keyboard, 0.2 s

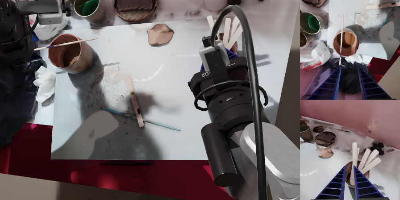R -62 764 244, -26 48 84, 95 -1 30, 20. L -415 696 252, 0 100 0, 22 0 -98, 40. Camera 859, -24 95 18, 97 25 0

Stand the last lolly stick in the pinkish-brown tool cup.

R> a24 f1 s13 k2 l1
